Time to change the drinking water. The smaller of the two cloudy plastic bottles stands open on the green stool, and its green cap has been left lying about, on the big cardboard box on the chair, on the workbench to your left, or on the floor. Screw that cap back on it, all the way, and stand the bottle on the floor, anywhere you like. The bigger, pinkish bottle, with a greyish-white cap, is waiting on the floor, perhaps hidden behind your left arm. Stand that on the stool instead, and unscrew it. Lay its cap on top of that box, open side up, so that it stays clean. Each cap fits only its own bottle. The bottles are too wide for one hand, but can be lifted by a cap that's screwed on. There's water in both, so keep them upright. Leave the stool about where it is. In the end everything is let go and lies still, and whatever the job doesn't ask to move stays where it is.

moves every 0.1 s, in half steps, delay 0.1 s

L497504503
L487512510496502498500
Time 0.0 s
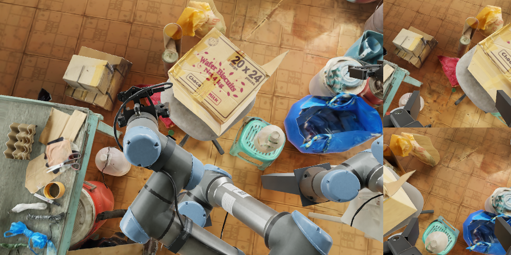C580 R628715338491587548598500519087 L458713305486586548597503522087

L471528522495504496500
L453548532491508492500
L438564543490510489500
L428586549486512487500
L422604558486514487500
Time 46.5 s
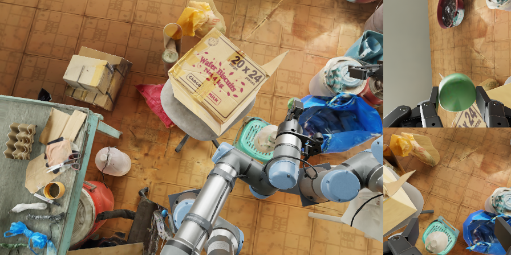C580 R628715338491587548598500519087 L582741314533554577487584447046

hold
L505508504499502502490
L518532514493508510490
L536568527488514523490
L553610539481522533490
L567648541475530542490
L574682539468538547490
L578710532464544552490
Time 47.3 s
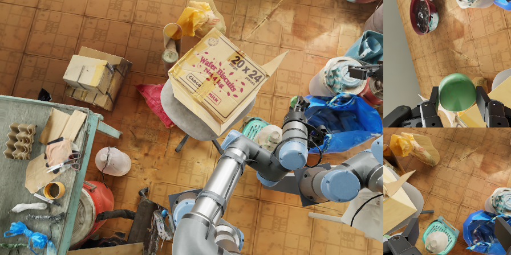C580 R628715338491587548598500519087 L594766321529573562457568440046

L573734519460548550490
L565748502459550550490
L553756484458552547490
L540752469457552542490
L526738457459548534490
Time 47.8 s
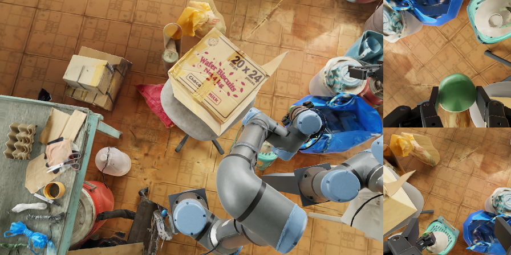C580 R628715338491587548598500519087 L608820321514596526417525451046

L514712449461542529490
L505678448468536523490
L500636454475528517490
L498586469484518511490
L498540484492508503490
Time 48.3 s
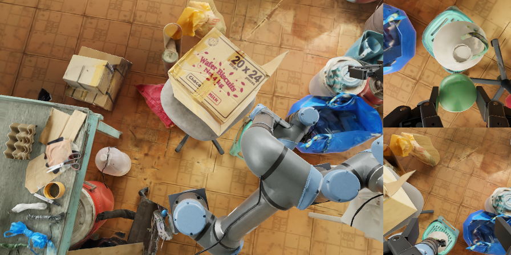C580 R628715338491587548598500519087 L609857311500600501404501471046

L498512495
hold
hold
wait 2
L500530496500496500490
L497590481501486498490
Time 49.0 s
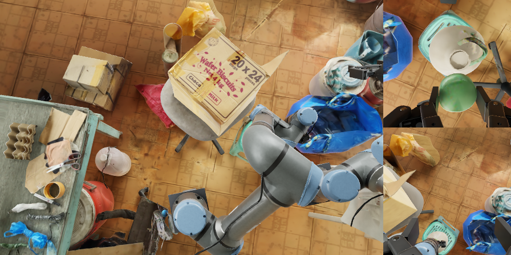C580 R628715338491587548598500519087 L609858311501600500404501472046

L492644464502478496490
L489634460502480496490
L493574475501490498490
L498522490
hold
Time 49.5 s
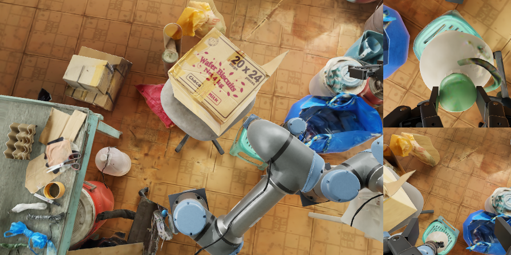C580 R628715338491587548598500519087 L608880305503600501408503462046

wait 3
L500502500
L500504500
L500506500
L502506501
L501506503
L501504503
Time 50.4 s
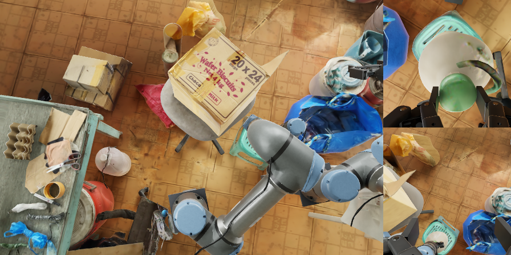C580 R628715338491587548598500519087 L608881305502600501408503462046

L501506503
L502506501
L502506501
L500504500
L500504500
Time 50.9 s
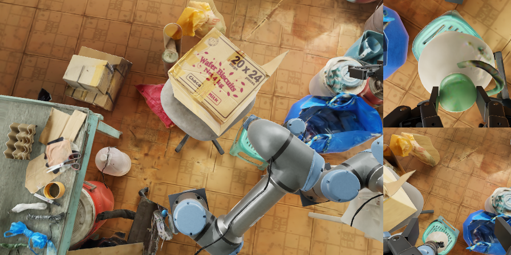C580 R628715338491587548598500519087 L608882305502600501408503462046

L502506501
L502506501
L501506503
L500504500
L500506500
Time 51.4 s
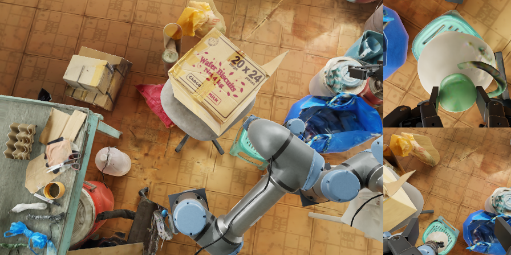C580 R628715338491587548598500519087 L608883305502600501408503462046

L502506501
L502506501
L501506503
L500506500
L499506502
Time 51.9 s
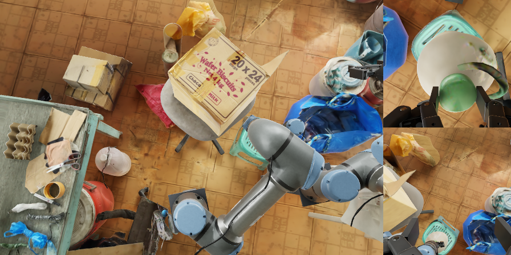C580 R628715338491587548598500519087 L608885305502600501408503462046

L501504503
L501504503
L502506501
L500506500
L502506501
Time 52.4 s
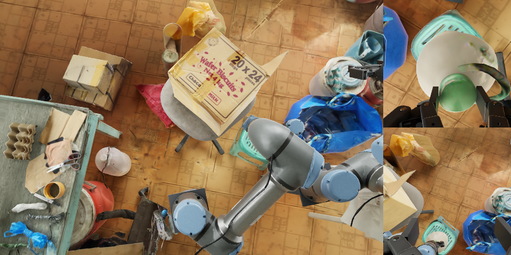C580 R628715338491587548598500519087 L608886305503600501408503462046

L500500500
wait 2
L498496499
L498494499
L498492499
L499494502
L499496502
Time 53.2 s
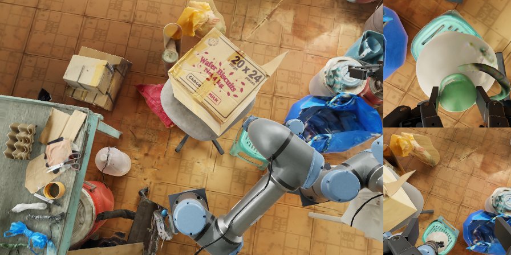C580 R628715338491587548598500519087 L608885305502600501408503462046

L499498502500516500490
L499502502502534501490
L501504503502558501490
L501504503502572501490
L500506500502580501490
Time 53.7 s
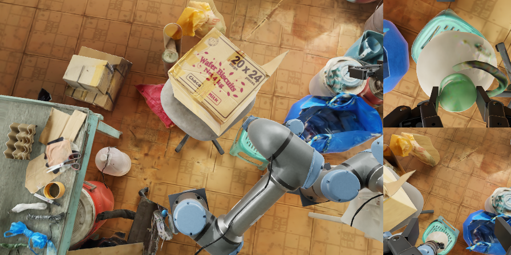C580 R628715338491587548598500519087 L608885305503600501400503491046

L500506500502580501490
L500506500502580501490
L499504497502580501490
L499504497502580501490
L499502497502580501490
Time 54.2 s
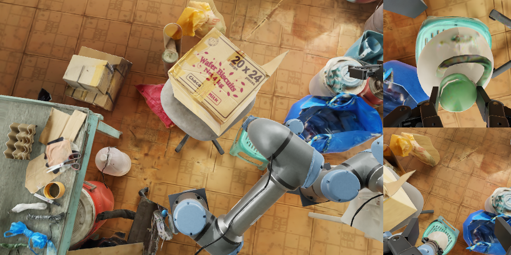C580 R628715338491587548598500519087 L608886305503600502409502541046

L499504497503606503490
L499504497501590503490
L500506500504638502490
L498506499502598501490
L498504499502558501490
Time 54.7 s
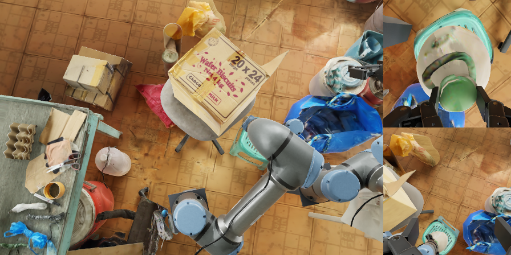C580 R628715338491587548598500519087 L608886305503600501433501575046

L500506500502596501490
L500506500502554501490
L500510500502566501490
L499508502502540501490
L497504497499508502490
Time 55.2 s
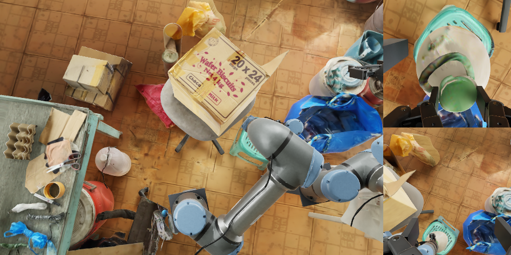C580 R628715338491587548598500519087 L608886305503600502469499595046

L500508500499520502490
L499504497
L500500500500500500490
hold
L500498500
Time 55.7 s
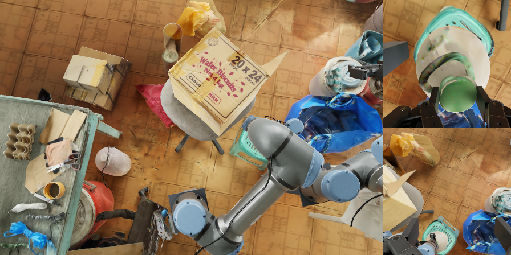C580 R628715338491587548598500519087 L608886306503600502478499597046

L498496499
L498496499
L498494499
L498496499
L497496501
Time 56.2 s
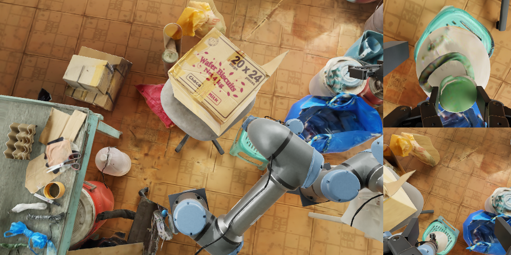C580 R628715338491587548598500519087 L608886305503600501478499597046

L501496503
L501496503
L501496503
L501496503
L503496503
L501498503
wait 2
L501474503
L501448503
L500408500498500504490
L498390499495500507490
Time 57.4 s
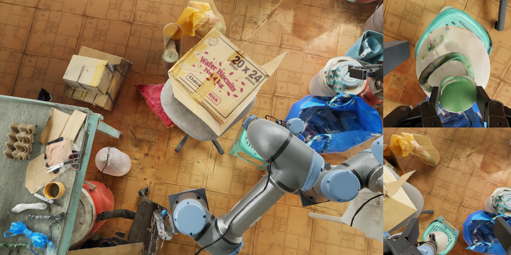C580 R628715338491587548598500519087 L608878306503600501478499597046

L499420497497500507490
L501466498
L499504497
L498504499
L498504499
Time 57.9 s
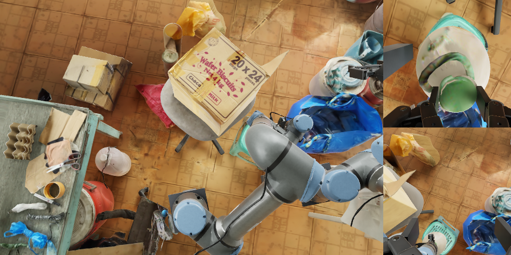C580 R628715338491587548598500519087 L608867306500600500478500597046

L499504497
L499504497
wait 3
L495508487
L482524451498504499490
L460544397498508499490
L435556349498512499490
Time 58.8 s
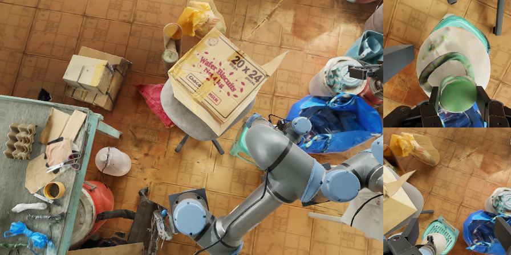C580 R628715338491587548598500519087 L605871298500600500479500598046

L415554321500512500490
L400540310500512500490
L394520314500512500490
L398502335500512500490
L415492371500510500490
